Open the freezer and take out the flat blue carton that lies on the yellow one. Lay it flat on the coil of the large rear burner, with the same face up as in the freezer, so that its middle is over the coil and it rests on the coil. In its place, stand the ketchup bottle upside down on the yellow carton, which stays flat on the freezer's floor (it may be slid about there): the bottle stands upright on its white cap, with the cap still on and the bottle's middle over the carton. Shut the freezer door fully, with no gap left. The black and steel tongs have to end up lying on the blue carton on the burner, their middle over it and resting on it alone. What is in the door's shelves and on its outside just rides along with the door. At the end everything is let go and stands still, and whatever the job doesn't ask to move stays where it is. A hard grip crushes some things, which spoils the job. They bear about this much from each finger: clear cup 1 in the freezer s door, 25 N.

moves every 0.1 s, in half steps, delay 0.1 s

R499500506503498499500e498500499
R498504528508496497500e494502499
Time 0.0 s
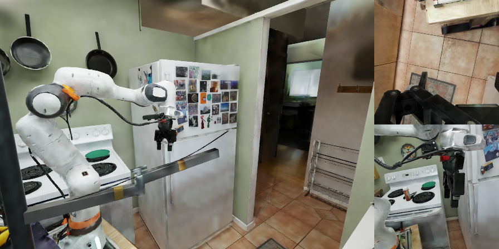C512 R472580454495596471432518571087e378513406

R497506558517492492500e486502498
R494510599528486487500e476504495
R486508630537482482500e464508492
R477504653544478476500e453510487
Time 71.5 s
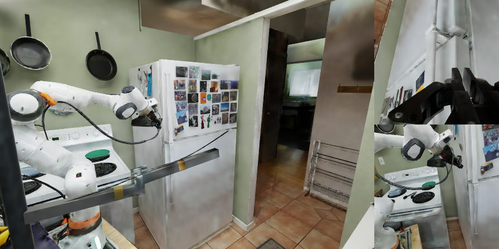C512 R453567531532572562408507539011e351521407

R388564560465426471513
R389564567467424471507
R388560569467424471512
R387556571469422472507
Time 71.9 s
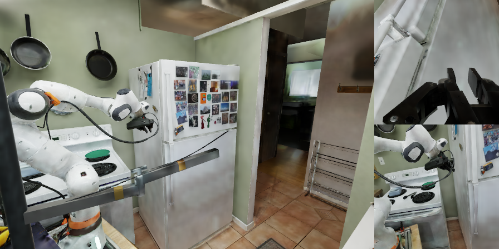C512 R434576540520578559403524502025e356520404

R385552568470422470509
R382552564471420471500
R379552556473420472500
R375552550475420473500
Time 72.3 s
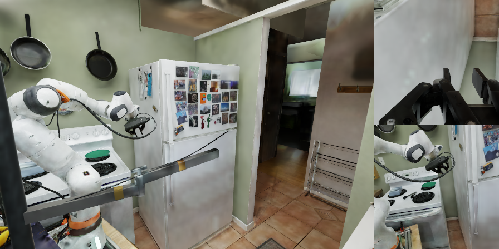C512 R414584549511585552414535461035e362517407

R371552544477418474500
R370552538480418473500
R367552530480418473500
R366554526481418474500
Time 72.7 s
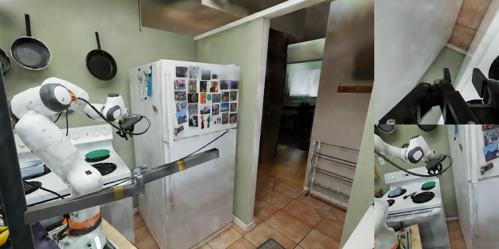C512 R393591555504589545442538428035e367514411

R365554519481418474500
R363554514483416475500
R364552507483416475500
R362552502485416475500
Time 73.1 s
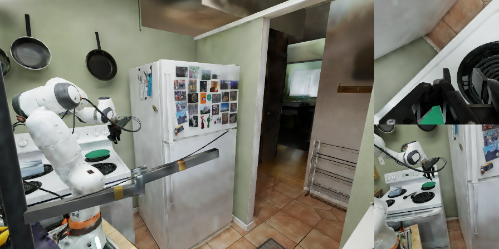C512 R371599557500593537481536409035e370513417

R361552495487416476500
R361554490487416476500
R362554484487416476500
R361556481487416476500
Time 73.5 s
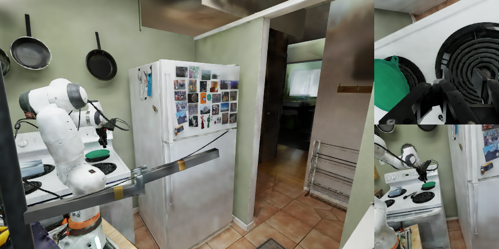C512 R349607555499595531524530408035e373513423

R362554475489416477500
R361554471488416479500
R367554464488418479500
R368554461489420482500
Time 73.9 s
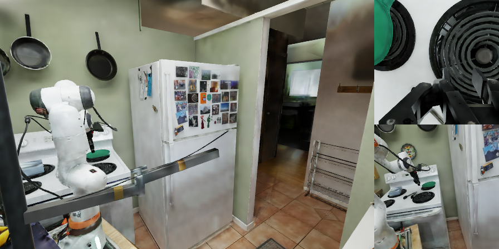C512 R327615550501596526563520425035e376513431

R371554455489420482500
R371556451488420483500
R376554449488424483500
R380552450488428483500
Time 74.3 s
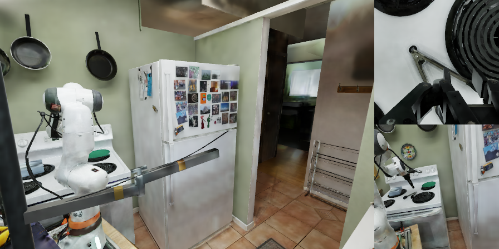C512 R308622542503597524588509454035e380515442

R402544459491440487500
R421538470492450489500e493532567
R454526485492468494500
R479516497494480495500
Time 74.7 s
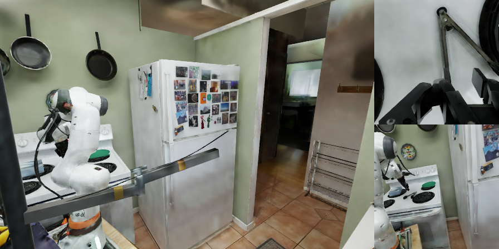C512 R293628535503597522598502480035e380519453

R496508505495488497500
R502504505496492498500
R503504504499494497500
R504504502499494497500
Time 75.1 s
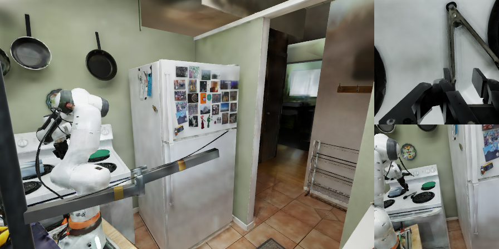C512 R292629535502598521599501485035e380521456

hold
hold
hold
hold
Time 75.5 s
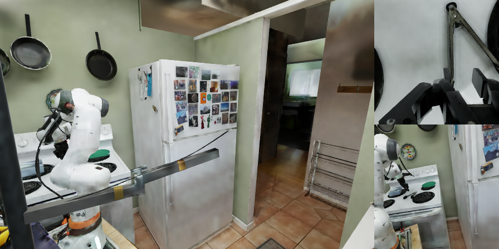C512 R292629535503598521599500487035e380521456

hold
R498520508
R497542516499498502500
R497558521
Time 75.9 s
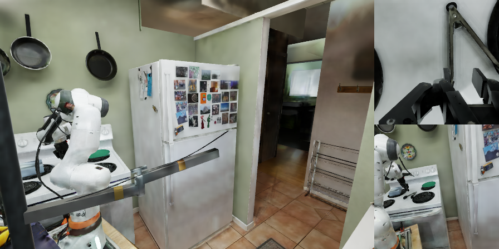C512 R292630536504598521599499488035e380521457

R493566523
R488566521
R484562519501502507500
R482554516503504508500
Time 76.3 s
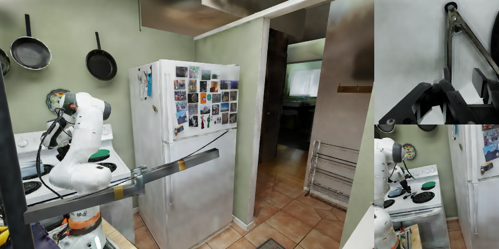C512 R294639538505598519599497491035e380525463

R482548516503504508500
R482530511503506508500
R482516509504506506500
R483504508506506507500
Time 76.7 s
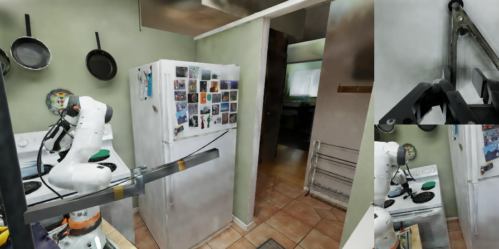C512 R294646540505598518600496491035e379529468

R484498506506506507500
R487498505506504507464
R488498503506504507464
R492500503504504506468
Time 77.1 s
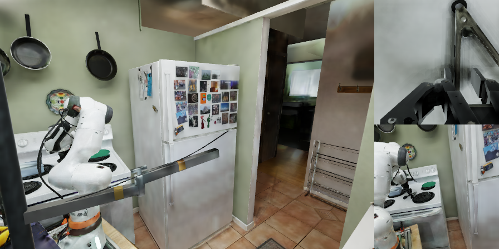C512 R293646540504598519599498490027e379529468

R496502500503502504477
R499504497501502503487
R502504496500500500489
R503478495500500500489
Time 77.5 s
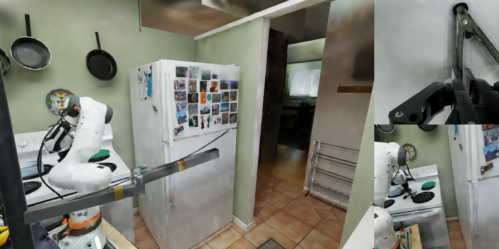C512 R291646541503598521599500489010e379529468

R503450495500500500489
R494416493
R487386494
R481368493
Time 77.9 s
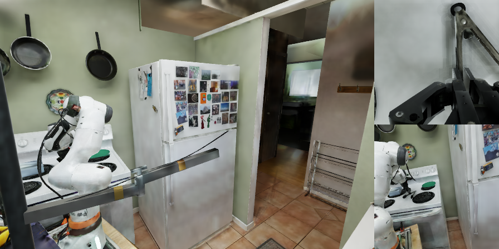C512 R290642541501598521599502487009e379528467

R477364492496496494490
R481382489496496494490
R485402489494494493490
R496436489494494493490
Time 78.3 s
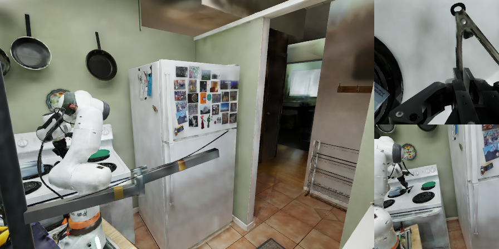C512 R284625541500597523599503486009e378524462

R502460490494494493490
R507476490492496494490
R508482488492496494490
R508482488492496494490
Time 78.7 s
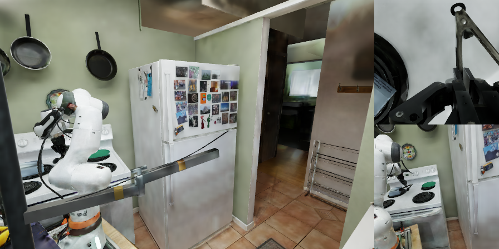C512 R283621542501597523599502487009e378524460

R506482487494494495490
R504484491495496496490
R503488493
R504492495
